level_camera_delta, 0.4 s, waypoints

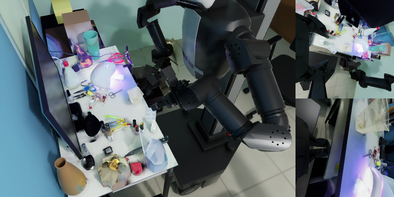R -40 1146 966, -58 72 -39, -55 0 83, 0. L 58 863 696, -37 79 49, 80 0 60, 92. Camera 1047, 0 77 64, 100 0 0

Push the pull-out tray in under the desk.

R487494494499500503500 L500500500500500500501
